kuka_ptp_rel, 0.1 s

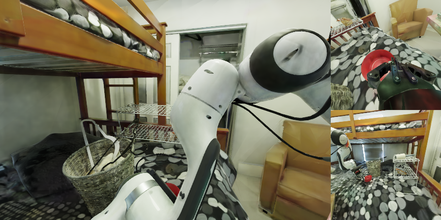R joints 32 46 24 -107 -61 90 0, 415 259 86, 30 -82 -48, -94 -18 -27, 7. Camera 67 517 556, 85 -49 -20, -51 -86 0

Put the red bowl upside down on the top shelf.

PTP_REL {A1 1.00, A2 0.87, A3 -0.57, A4 1.47, A5 -0.86, A6 -3.77, A7 -2.65}
GRIP(0.0)
